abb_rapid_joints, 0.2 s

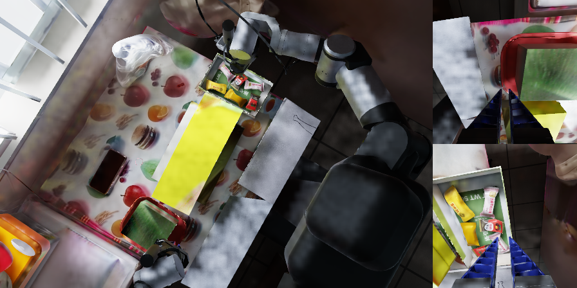R joints -56 -49 44 -57 -69 83 -70, 429 -336 77, -1 2 -100, -10 -100 -2, 22. L joints -31 77 -36 -107 77 77 -33, 317 335 127, 0 -1 -100, 100 -3 0, 15. Camera 330 31 1302, 4 -6 -100, -86 -51 0
T_ROB_R: MoveAbsJ [-56.3,-48.5,43.8,-56.5,-69.2,82.6,-70.3], vmax, fine, tool0;
T_ROB_R: g_MoveTo 22.1;
T_ROB_L: MoveAbsJ [-30.9,77.0,-35.6,-106.7,77.3,77.1,-32.8], vmax, fine, tool0;
T_ROB_L: g_MoveTo 14.9;

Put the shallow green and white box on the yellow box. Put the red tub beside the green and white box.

T_ROB_R: MoveAbsJ [-54.8,-48.4,41.3,-56.9,-66.3,83.1,-76.5], vmax, fine, tool0;
T_ROB_R: g_MoveTo 22.8;
T_ROB_L: MoveAbsJ [-29.5,78.3,-35.4,-107.7,77.0,76.2,-32.5], vmax, fine, tool0;
T_ROB_L: g_MoveTo 20.1;
